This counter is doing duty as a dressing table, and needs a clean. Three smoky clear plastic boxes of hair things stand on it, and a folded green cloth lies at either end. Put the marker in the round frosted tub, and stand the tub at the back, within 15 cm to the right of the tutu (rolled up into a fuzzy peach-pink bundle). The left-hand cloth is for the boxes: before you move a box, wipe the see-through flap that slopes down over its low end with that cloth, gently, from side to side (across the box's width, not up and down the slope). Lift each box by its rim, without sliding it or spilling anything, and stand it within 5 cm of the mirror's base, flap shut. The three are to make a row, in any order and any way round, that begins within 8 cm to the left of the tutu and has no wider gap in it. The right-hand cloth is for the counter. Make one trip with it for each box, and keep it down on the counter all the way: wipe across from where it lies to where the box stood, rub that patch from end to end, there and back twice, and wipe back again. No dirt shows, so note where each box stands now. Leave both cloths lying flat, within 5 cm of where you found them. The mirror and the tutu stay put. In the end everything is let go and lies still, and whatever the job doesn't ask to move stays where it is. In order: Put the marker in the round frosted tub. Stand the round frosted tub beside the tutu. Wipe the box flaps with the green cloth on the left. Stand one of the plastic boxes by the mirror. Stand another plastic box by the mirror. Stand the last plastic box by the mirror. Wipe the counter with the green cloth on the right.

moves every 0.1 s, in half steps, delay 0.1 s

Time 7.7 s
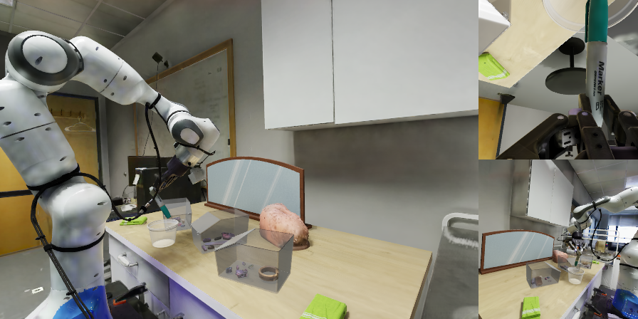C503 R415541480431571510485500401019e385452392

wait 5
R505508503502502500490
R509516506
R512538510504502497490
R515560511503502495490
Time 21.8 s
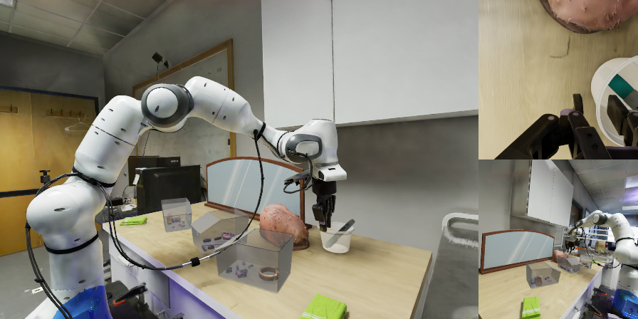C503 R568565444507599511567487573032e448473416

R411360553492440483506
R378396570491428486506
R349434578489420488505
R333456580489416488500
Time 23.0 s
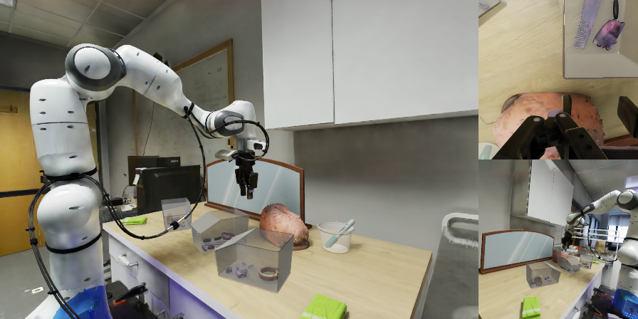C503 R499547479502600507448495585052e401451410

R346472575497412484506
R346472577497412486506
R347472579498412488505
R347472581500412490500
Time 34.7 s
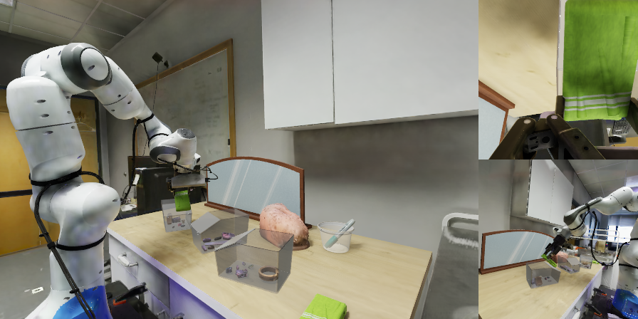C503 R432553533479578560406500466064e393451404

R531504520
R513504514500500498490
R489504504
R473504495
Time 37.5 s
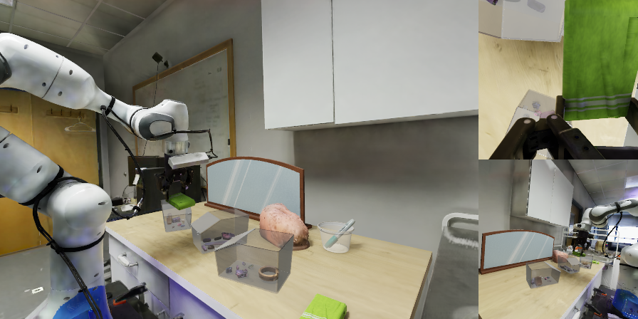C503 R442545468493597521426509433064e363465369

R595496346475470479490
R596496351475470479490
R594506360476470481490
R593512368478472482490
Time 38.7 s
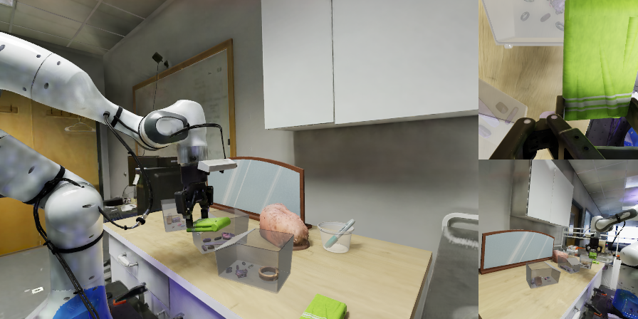C503 R467556423505600495448498415064e359465372

R513508503
R513508503
R509508502
R505506503
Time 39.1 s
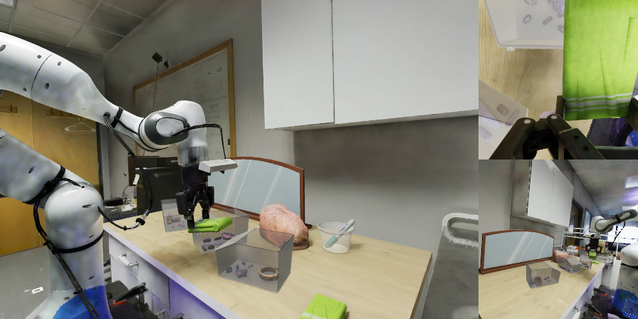C503 R468556423506600495448499414064e359465372

R503504504
R501500506
R499500506
R499498504
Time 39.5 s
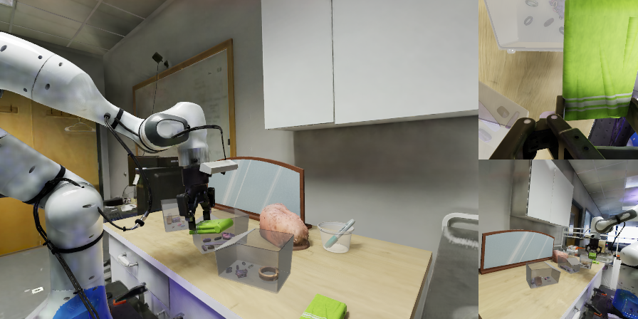C503 R469557423507600496449500414064e360465372

hold
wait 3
R508502500500502498490
R515504501501500496490
R520522498
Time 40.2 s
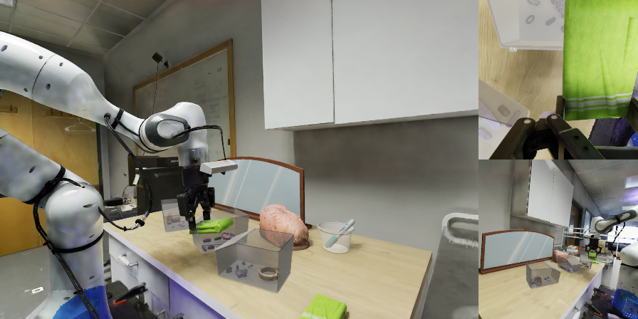C503 R469557423507600496450500414064e361465371

R521538494
R517548494
R512550498498502502490
R512540508
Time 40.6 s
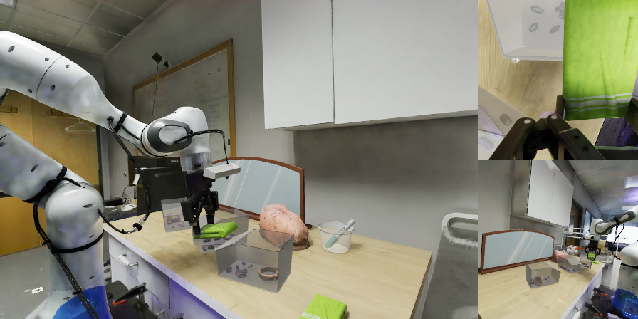C503 R472562423509600497450502414064e364463373

R514530518498504502490
R518520529
R522512538
R528506545
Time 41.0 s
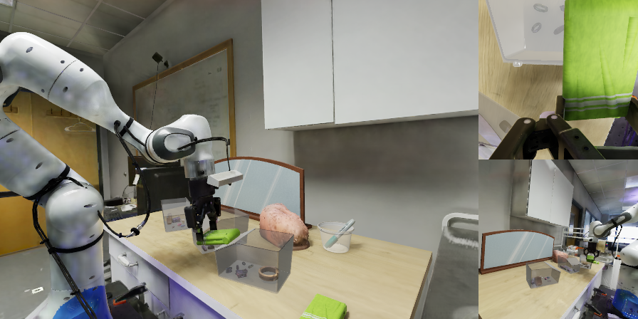C503 R474566426509600497450501413064e369460375

R531502549
R531502551501506504490
R531502553499506504490
R531504553499506504490
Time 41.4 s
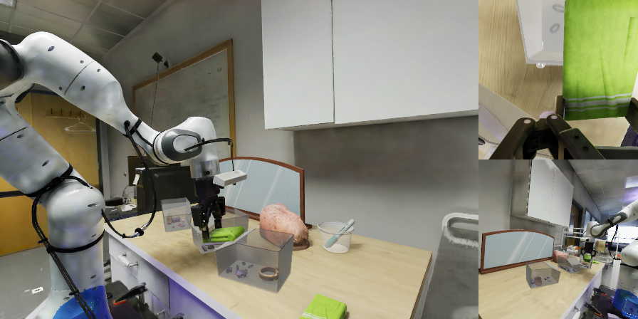C503 R478566432509600497450502413064e376457379

R533504552499506504490
R532504555499506504490
R534504554
R531502553
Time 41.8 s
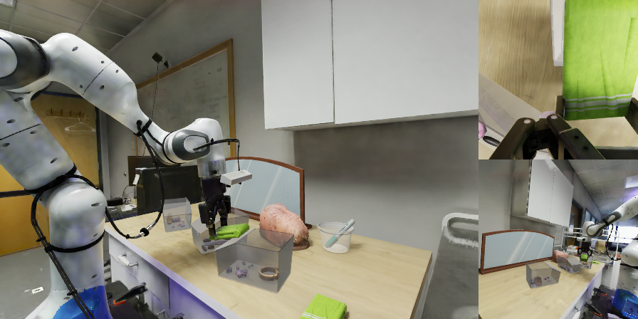C503 R482566438508600496450501413064e383454383

R531502549498504502490
R521500532
R512500518498504500490
R497500496
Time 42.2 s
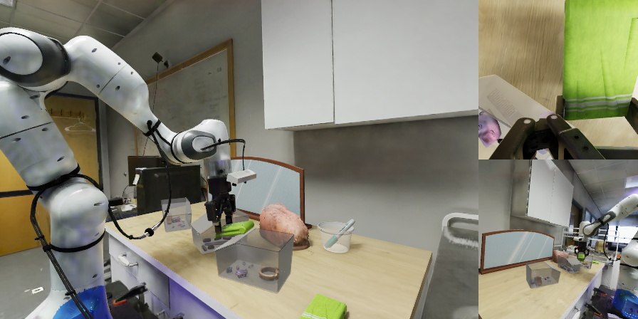C503 R486567442508600495451500413064e388452387

R488498480
R479500466
R470500453
R462500443
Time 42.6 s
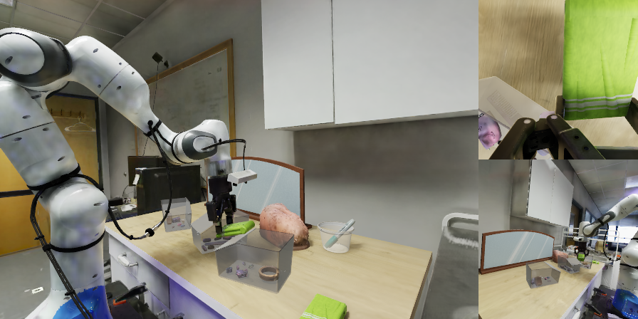C503 R486567441508600495450499413064e387453387

R456500438
R454498436
R454498438
R453496438
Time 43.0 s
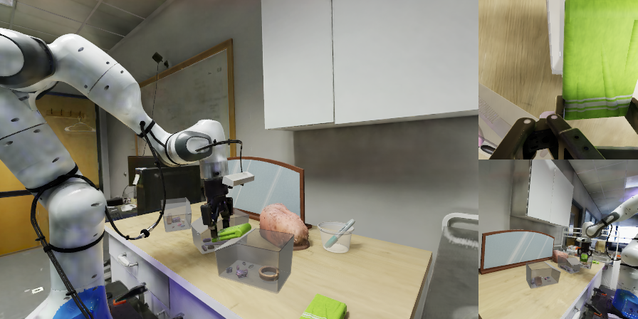C503 R482568434508600494449499414064e382454383

R453498440e432532449
R451498439501498504490e432534449
R447500440
R440490449501500506490
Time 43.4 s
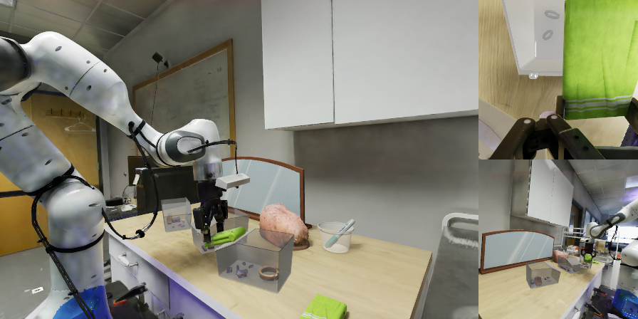C503 R478568427507600494448498414064e376457378

R436480458502500508490
R429456490506492507490
R424438518510482508490
R412436569519460510490
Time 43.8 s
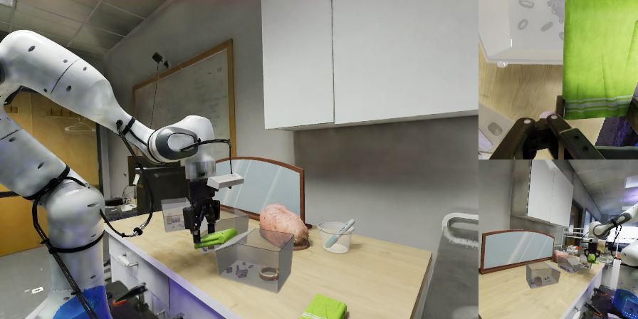C503 R470564422503600494450496413064e369462370

R404442610527438511490
R397458634531422512490
R395474642533414512490
R407490613527424511490e552534426
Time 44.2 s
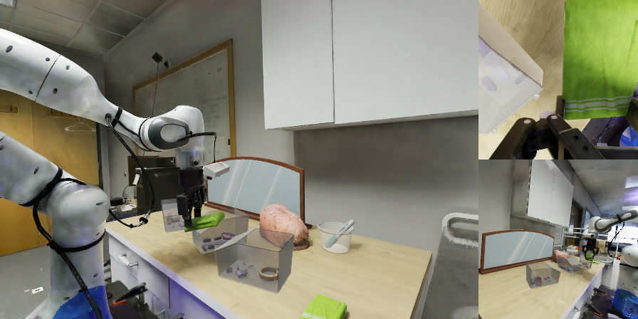C503 R458557441498600507483507402064e369467361

R421498584520438510490e551526442
R447500548516462507490
R466498523511480506490
R479496508509490504490
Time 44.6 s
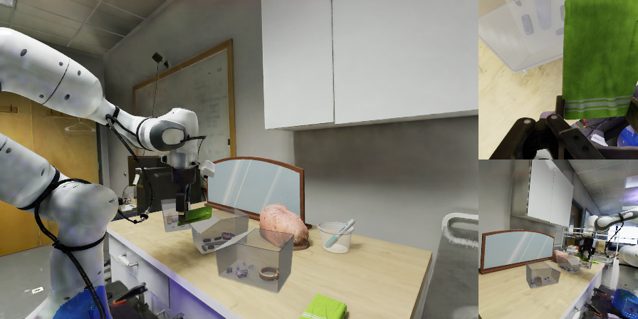C503 R450558451493599512507513401064e376469354

R484496503507496505490
R484496503507496503490
R484496503505498503490
R488498500
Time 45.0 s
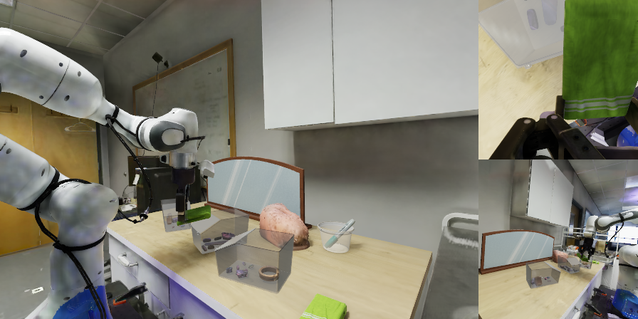C503 R449557451492599514509515401064e376470354

R492498500
R495498497
R499500496
R501500496
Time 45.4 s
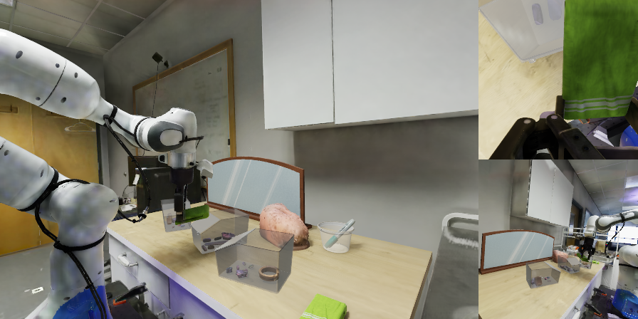C503 R448557452491598516509516402064e375471353

R501500494
R501500496
hold
hold
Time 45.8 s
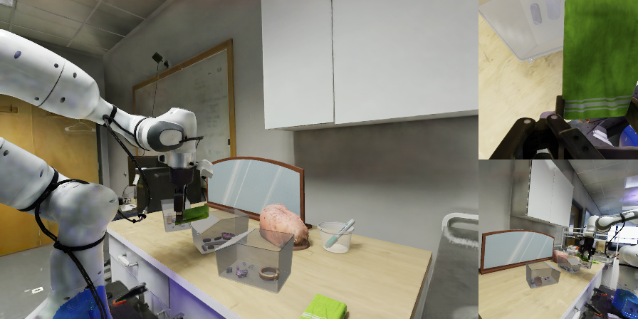C503 R448557451491598515509516402064e375471353

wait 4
R507504505502500500490
R514508507
R521524512
R528540517
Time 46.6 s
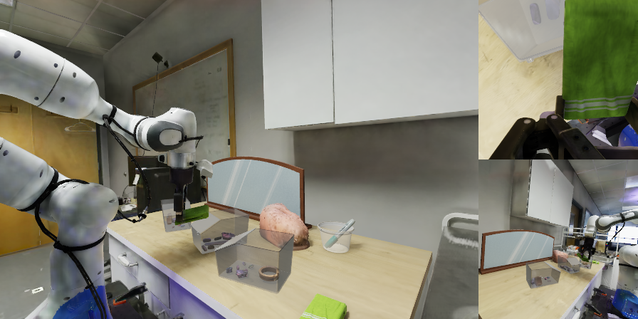C503 R448557451492599515509516402064e375471353

R526548519502500502490
R520550518
R508540527501502504490
R499528537
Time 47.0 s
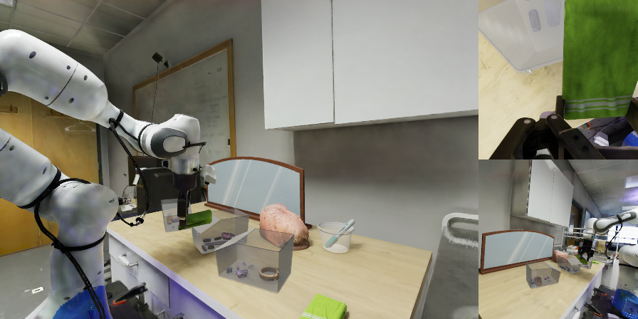C503 R451563452491598515508516402064e378467357

R490518549
R485512558
R482508563
R480506563
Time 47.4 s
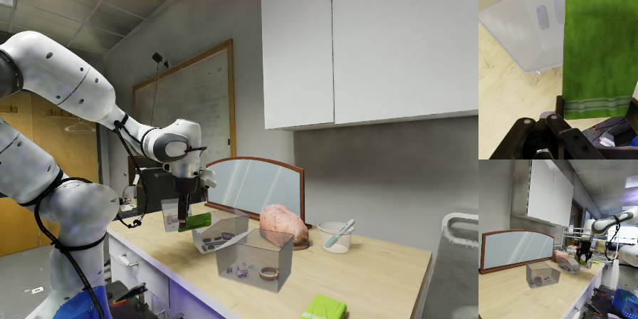C503 R448565458489598516509517402064e382464360

R482506563
R483504565
R485504564e548480527
R485502564e549478531
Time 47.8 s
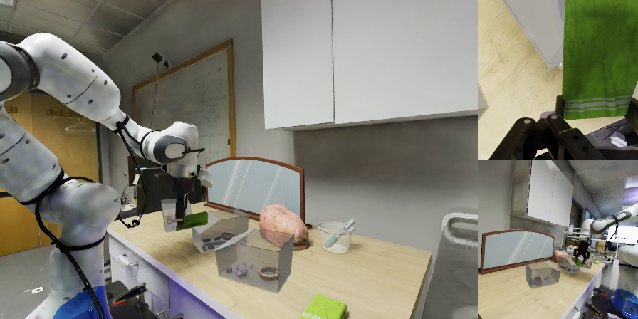C503 R445566464489598516510517402064e385462362

R485502566
R485500566
R486502562
R487502558498504498490
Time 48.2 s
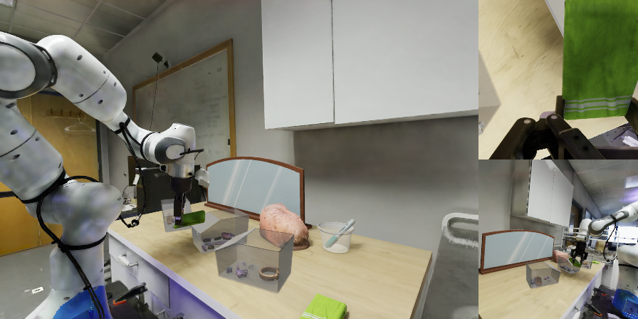C503 R442566471489598516510517402064e389460365

R496502540497502496490
R503502526
R513502503498502498490
R520502488
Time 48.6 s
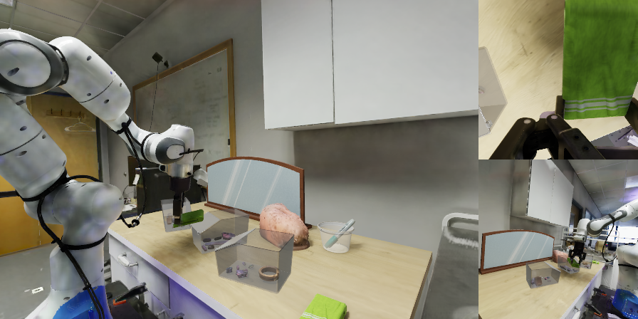C503 R440567474489598515511516402064e391459368

R525502474
R533502461
R535502450
R532500446
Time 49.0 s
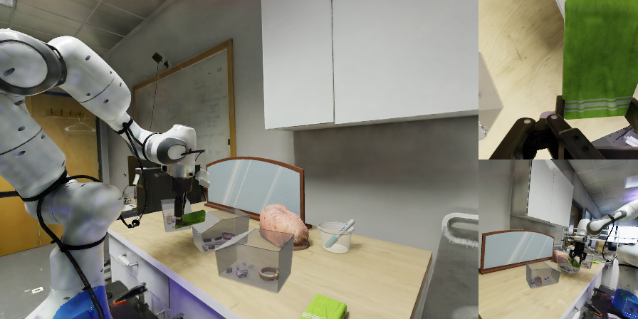C503 R443567471489598514509515402064e391459368

R527500445
R524500446
R522502447
R522502447
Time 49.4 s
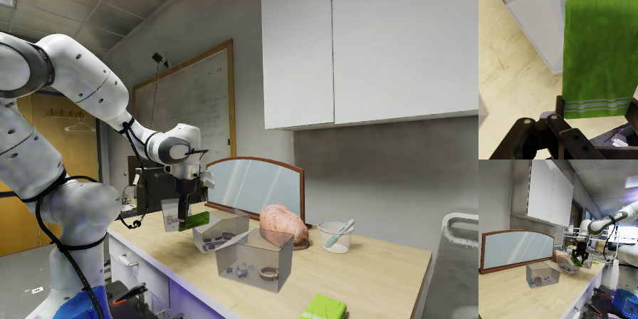C503 R448567464489598514509515401064e388460365

R519504445
R515504446500498498490
R503496446498498500490
R493486446499500504490e475538446
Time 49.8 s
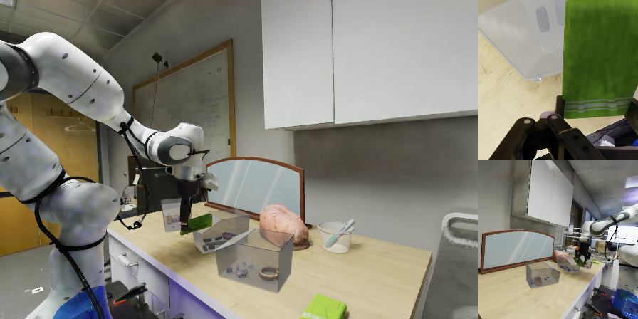C503 R451568457488598513509514401064e384463362

R476456462e470552433
R465430477505502503490
R447412521507506503490
R433406559507508503490
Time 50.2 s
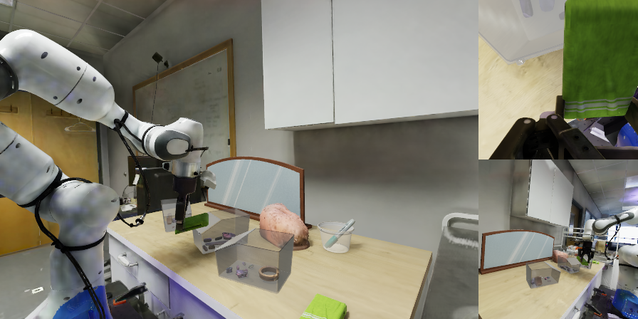C503 R447563451484598512509514401064e381467356

R408426601503508504490
R393448626499508506490
R383472636494506509490
R384488638490506510490
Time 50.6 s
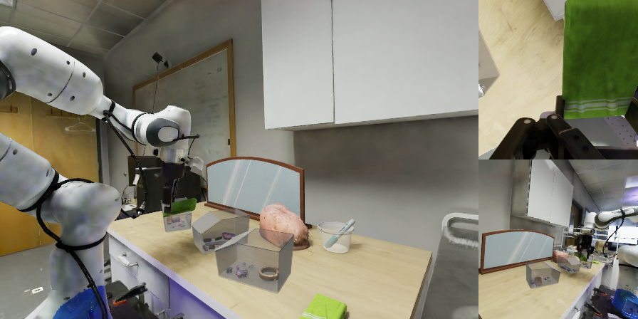C503 R433552464482597516506517402064e381469353

R386498642488506511490
R389504644486504511490
R389506645486504511490
R390508647486504509490
